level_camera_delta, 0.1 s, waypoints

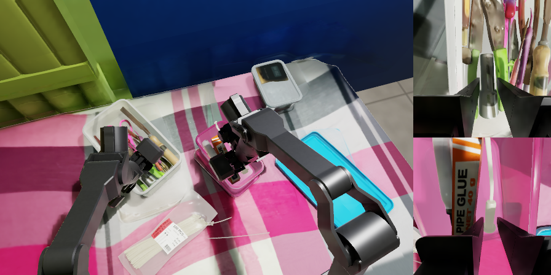R 98 725 254, -3 100 5, 87 0 49, 20. L -184 737 231, 5 94 34, 67 -28 69, 26. Camera 771, 0 91 41, 100 0 0

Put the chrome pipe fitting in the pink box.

R500501500500500500501 L499503501497500503502
